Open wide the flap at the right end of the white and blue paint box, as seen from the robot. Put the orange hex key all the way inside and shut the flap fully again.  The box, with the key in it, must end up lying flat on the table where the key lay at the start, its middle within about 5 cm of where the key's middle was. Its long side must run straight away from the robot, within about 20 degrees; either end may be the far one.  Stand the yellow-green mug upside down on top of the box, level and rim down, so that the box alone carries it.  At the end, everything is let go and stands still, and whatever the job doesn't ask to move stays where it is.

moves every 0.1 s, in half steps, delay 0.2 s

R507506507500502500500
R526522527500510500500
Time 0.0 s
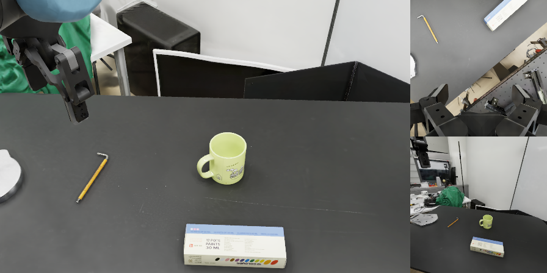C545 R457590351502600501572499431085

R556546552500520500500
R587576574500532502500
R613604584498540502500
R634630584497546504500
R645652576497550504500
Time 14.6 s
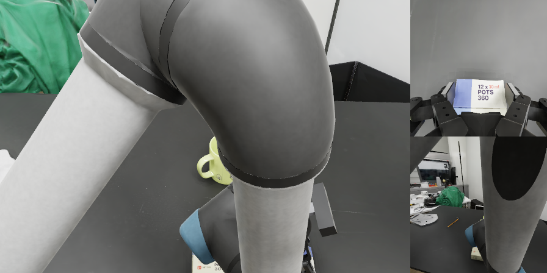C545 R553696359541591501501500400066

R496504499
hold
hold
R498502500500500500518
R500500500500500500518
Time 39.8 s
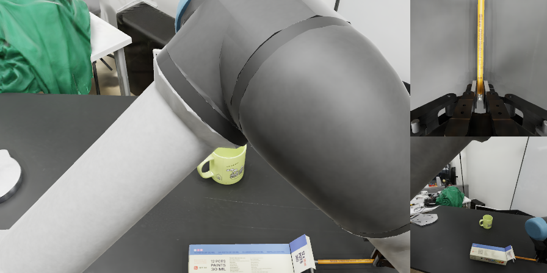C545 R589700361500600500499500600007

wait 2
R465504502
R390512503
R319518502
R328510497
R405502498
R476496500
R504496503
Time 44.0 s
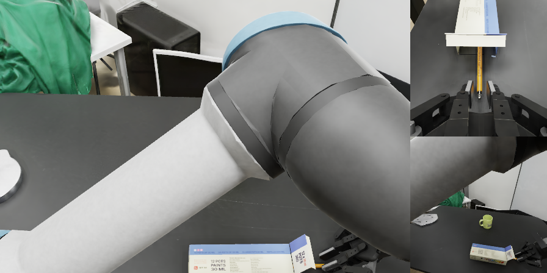C545 R563702361429570499498500600019

R502508498500500522500
R502508500500502524500
R500508498498502522500
R502508500498500522500
R502508498500500522500
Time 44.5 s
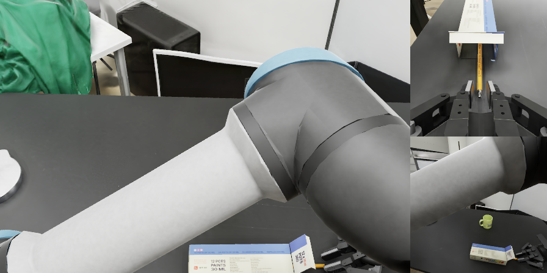C545 R564702361418557499499500600019

R502508500500500524500
R500508498500500524500
R500508500499500516500
R498508498501500506500
R498506500
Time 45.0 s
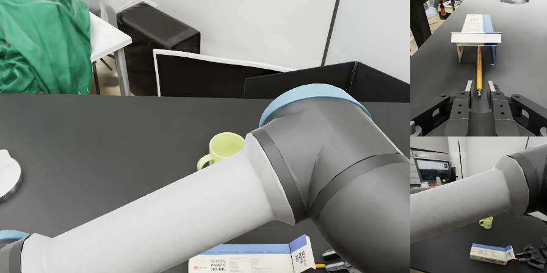C545 R565703361410543499498500600019

R500504500
hold
hold
hold
R498502500500500500481
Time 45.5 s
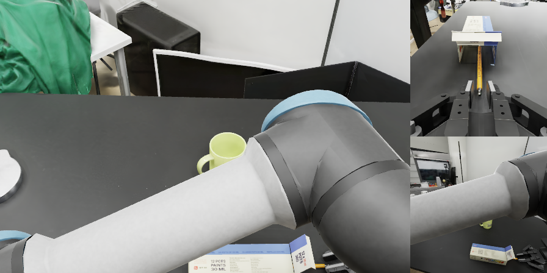C545 R565703361409542499499500600019

R498502500500500500481
R498502500500500500483
R500500500500500500494
R500500500500500500494
R500500500500500500494
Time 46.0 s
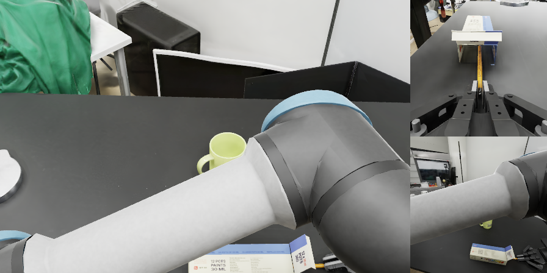C545 R564703361409542499499500600006

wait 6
R500494500499500506494
R502486500500500512494
R502488500500500512494
R500496498
hold
hold
hold
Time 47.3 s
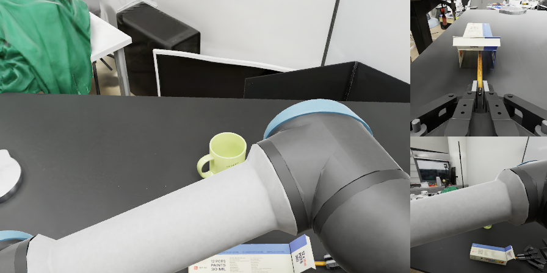C545 R565702361407537499499500600006

hold
R488500500
R457502503
R416502504
R388498503
R387492499
R417490498
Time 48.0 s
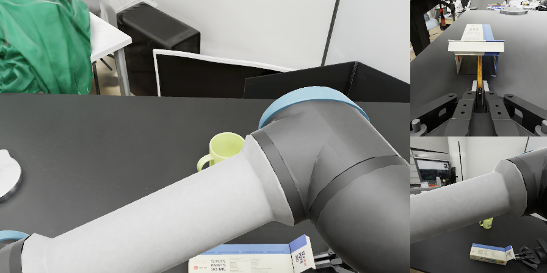C545 R555703361407536499499500600006

R460490499
R491494503
R501494504
R501494504
R502494502
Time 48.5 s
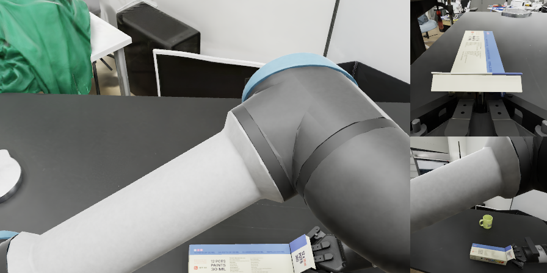C545 R541702360407537499499500600006

R502494502
R502496502
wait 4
R500500500500500500514
R500500500500500500510
R500500500500500500510
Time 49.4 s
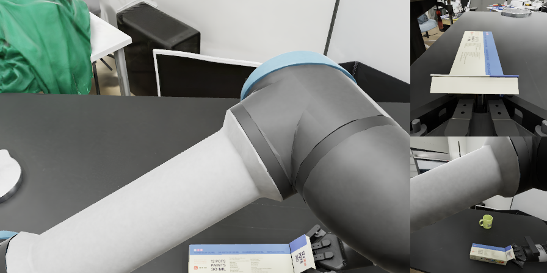C545 R542702360407537499499500600006

hold
hold
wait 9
R530496501500500498500
R585488502499500494500
R606484500499500492500
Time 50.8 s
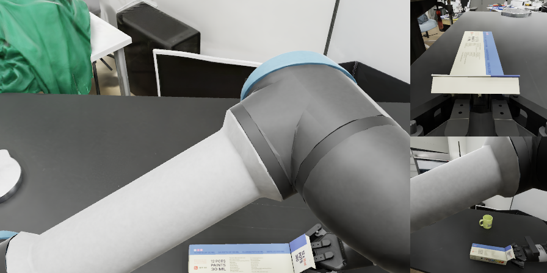C545 R542702360407537499499500600016

R569492498
R519500495
R498506498
R498506498
R498506498
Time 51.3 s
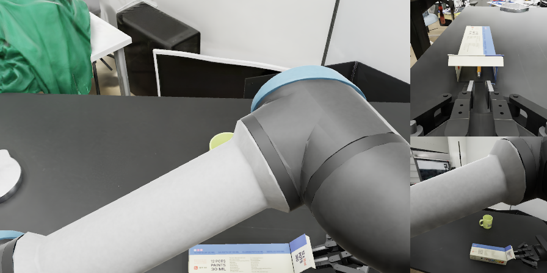C545 R556699361409541499499500600016

R496506497
R498504498
R498504498
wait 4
R507496497500500486484
R513490494501500472484
R519484493500500462487
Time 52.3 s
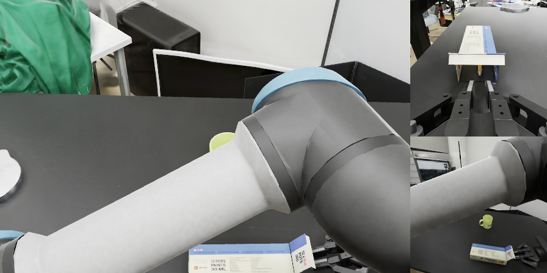C545 R556700360409542499499500600013

R521480494501500460500
R521472497501500460500
R518464499501500460500
R518460503501500460499
R516460503501500460499
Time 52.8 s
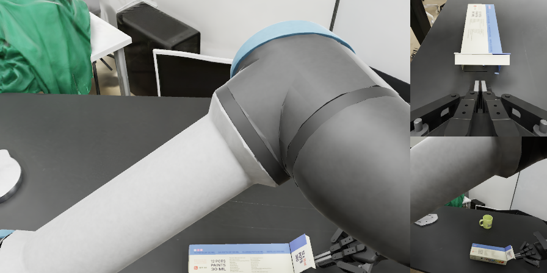C545 R559697359424565499499500600001

R508454503501500458499
R497450504501500456499
R489446502501500456499
R489446502500500455499
R481462503500500464499
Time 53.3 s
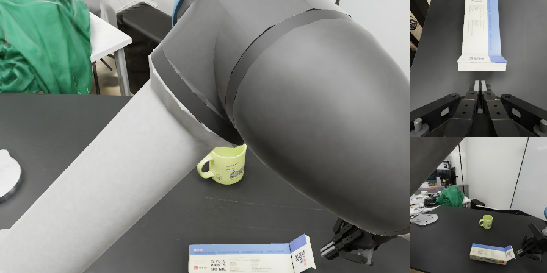C545 R560689359448585499499500600001

R475478504501500470499
R475492504501500480499
R475492502501500480499
R473494502499500480499
R475492502501500480499
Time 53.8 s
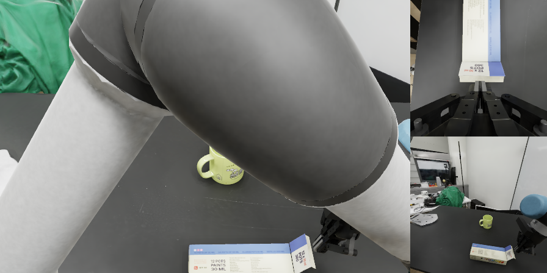C545 R556684359470595500499500600001

R485502504500500488499
R493510503
R506518503
R514520502
R520522503
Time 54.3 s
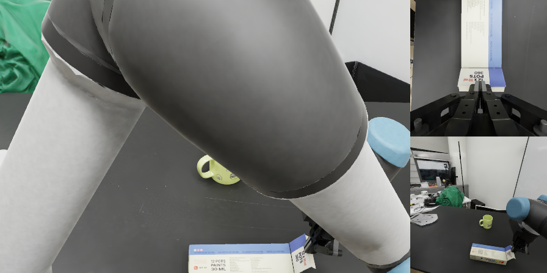C545 R552686359479598500499500600001

R516524503
R516526503
R512522502
R510524502
R506524501
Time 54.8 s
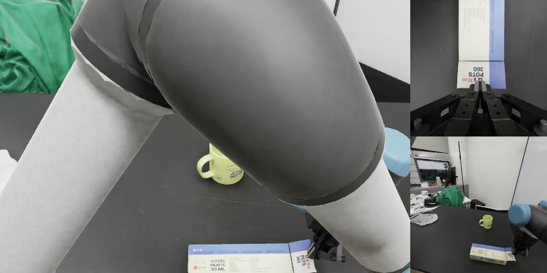C545 R555692359479598499499500600001

R502530500
R498530502
R498522502
R494520501
R490516500
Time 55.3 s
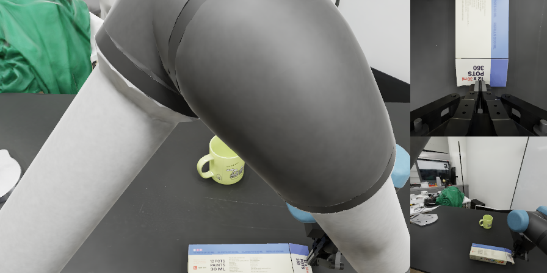C545 R555698359479598500499500600001

R487516502
R486512502
R484512501
R482510501
R487508502
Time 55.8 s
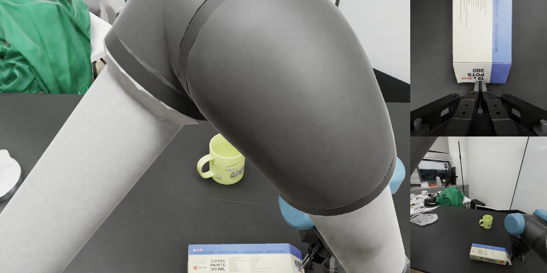C545 R553701359479598500499500600001

R487504502
R487504502
R483502503
R487502504
R489500502
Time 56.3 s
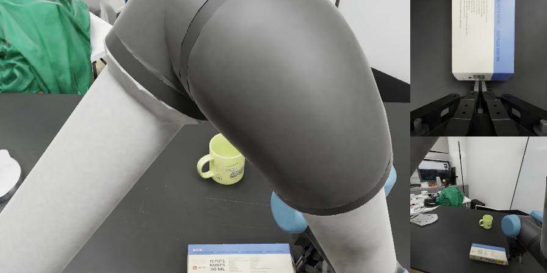C545 R550703359479598499499500600001

R491498503
R491498503
R491496505
R493496503
R493494503
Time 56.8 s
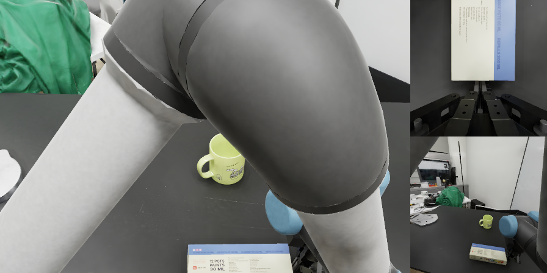C545 R548704358479598499499501600001

R493494503
R495494505
R497494506
R497494504
R497494504
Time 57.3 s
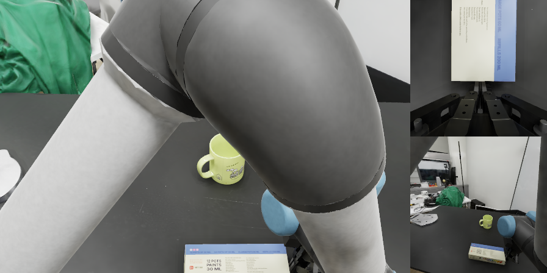C545 R546704358479598499499501600001

R495494503
R495492505
R495492505
R497492506
R497494504
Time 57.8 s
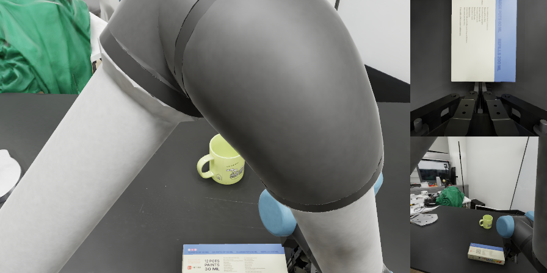C545 R545704358478598499499501600001

R497494504
R497492504
R499492504
R499492504
R501494504
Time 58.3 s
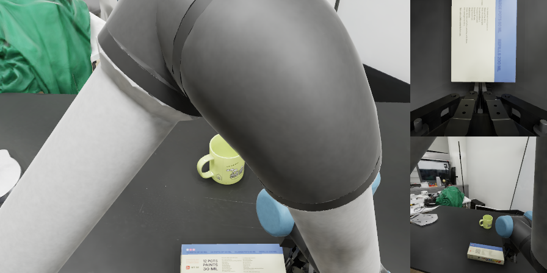C545 R544704358479598499499501600001

R501494504
R501494504
R502496502
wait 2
R512488500500500500540
R524476500500500500540
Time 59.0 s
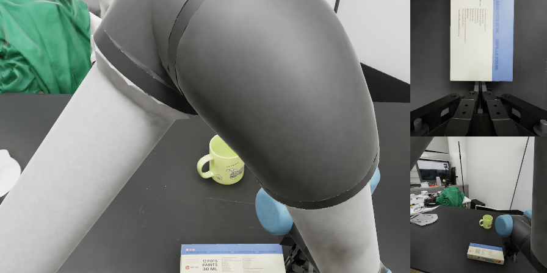C545 R544703359479598500499500600001

R535450500500500500540
R536434500500500500540
R524418500500500500540
R512416500500500500540
R504444499500500498533
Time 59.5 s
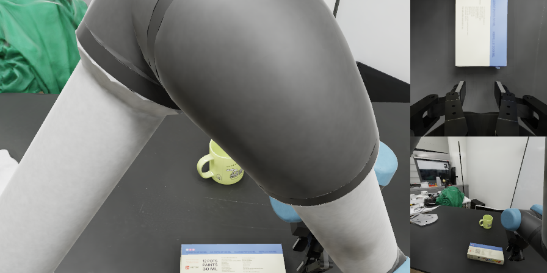C545 R550693359479598500499500600052

R504476499500500498521
R504500499500500500509
hold
hold
hold
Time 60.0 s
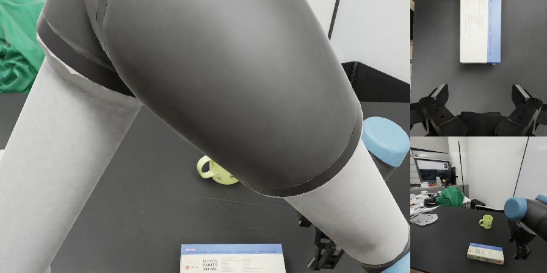C545 R550685359479598500499500600085

hold
R484504501498500498500
R444504507498500489500
R395504510497500481500
R357500508500498474500
R346494500500498474500
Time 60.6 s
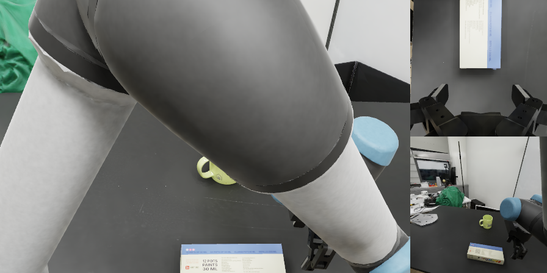C545 R545686360482598499499501600085

R360490490502500476500
R404488490503502484500
R454492494502500490500
R490496500
hold
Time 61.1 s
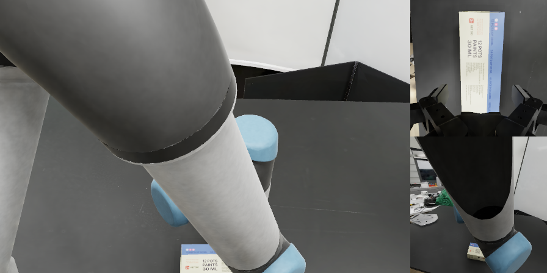C545 R517686358499600500499500600085

hold
hold
R500520502
R501570504
R499616504
R496612501
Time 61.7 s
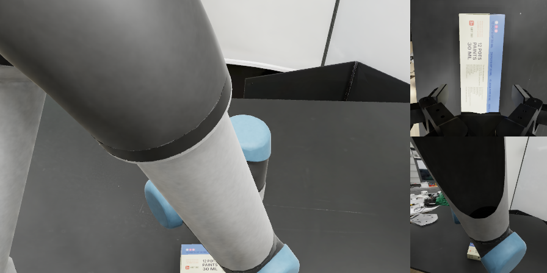C545 R516689359500600500498500600085

R494562499
R498518500
hold
hold
hold
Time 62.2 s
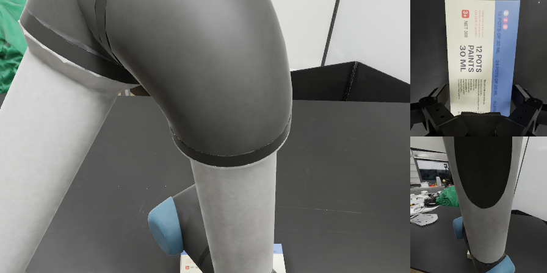C545 R516703359500600500498500600085

R500498500500502500470
R500494500500502500470
R500490500500502500473
R500490500500500500486
R500492500500500500486
R498496500500500500486
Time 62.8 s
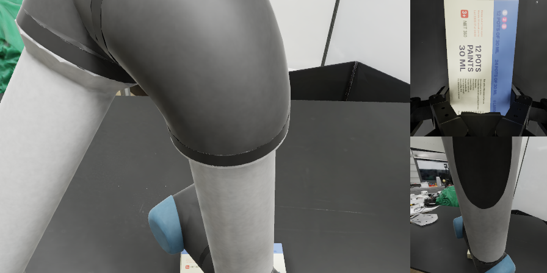C545 R516702359500600500499500600069

hold
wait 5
R500462500
R500426500
R502396500
R502398500
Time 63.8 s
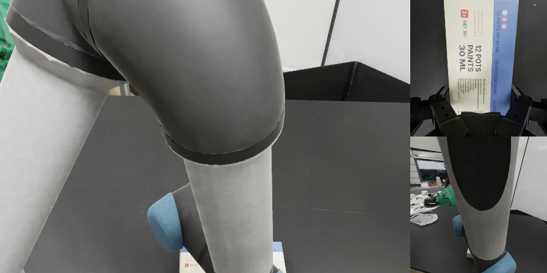C545 R516696359500600499499501600069

R500398500
R500398500
R502434500
R504470503
hold
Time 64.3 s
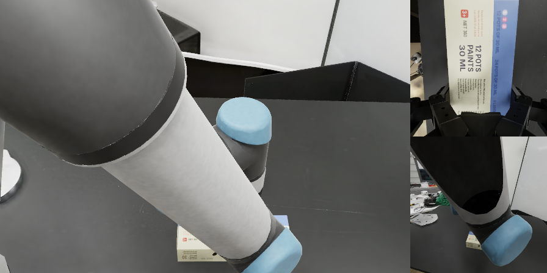C545 R515674359500600499499501600069

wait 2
R498500512500494500490
R481500541500476500490
R455498586500450502490
R421498629500426502490
R386498659500408502490
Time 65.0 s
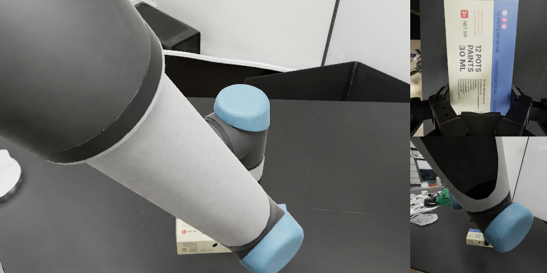C545 R514673363500600500491500600069

R349498673500394500490
R312498675500386500490
R283498664500384500490
R265500642500388500490
R265502614500396500490
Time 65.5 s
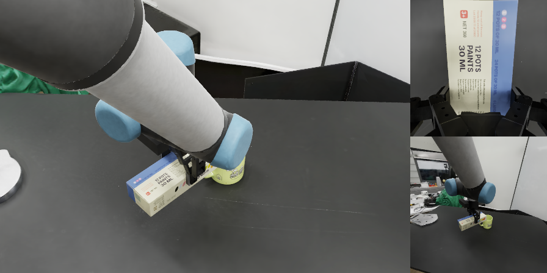C545 R478672402500600500419500559069

R285502583500410500490
R327502554498430500490
R388502527498456500490
R448504509498480500490
R487504502
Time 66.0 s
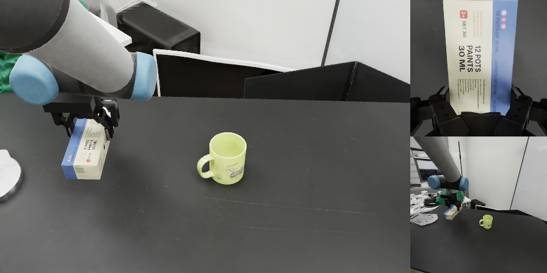C545 R435672421500600500400500497069

R500504500
R500504500
R500504500
R500504500
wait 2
R502540502
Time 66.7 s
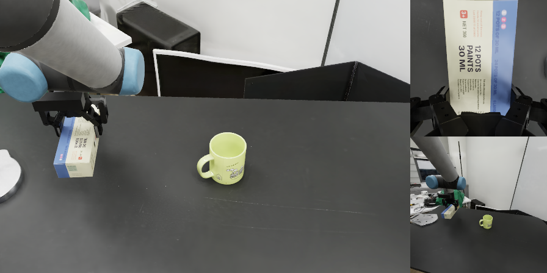C545 R433672421500600500400500495069

R501622506
R500696502
R499686494
R500602490
R499530494
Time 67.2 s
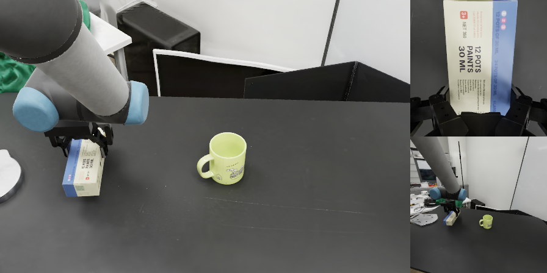C545 R433694422500600500400500495069

hold
hold
hold
R500500498500500500516
R500498500500500500516
R500498500500500500516
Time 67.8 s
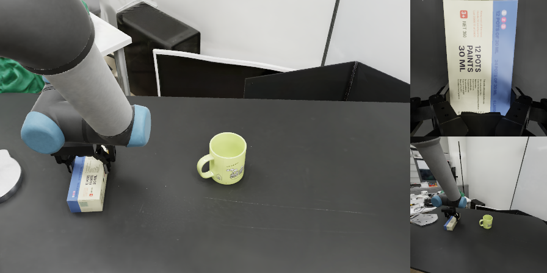C545 R433702421500600500400500495069

R500498500500500500507
hold
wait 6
R500480500
R500460500
R500416500
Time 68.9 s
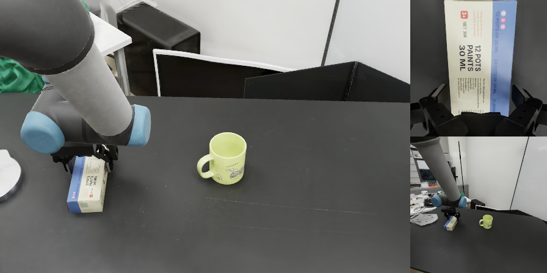C545 R433702421500600500400500495085

R500388500
R500414500
R500462500
hold
hold
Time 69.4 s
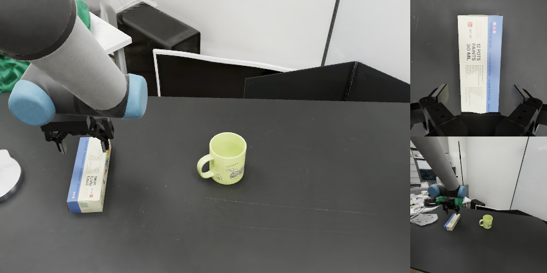C545 R433685421500600500400500495085

hold
R532492516500502502500
R620466555500504502500
R740428594500508500500
R696440574500506500500
R743422560500508500500
R778410535500508500500
